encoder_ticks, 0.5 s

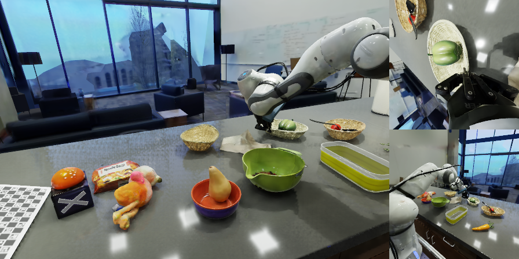R joints -3 53 10 -67 -46 117 12, 790 -71 41, 13 -54 -83, -19 81 -55, 6. Camera -15 607 422, 89 -31 -34, -35 -94 -5
2018,2651,2159,1287,1520,3384,2185,6

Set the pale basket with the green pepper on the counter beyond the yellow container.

2017,2652,2160,1287,1522,3387,2193,0
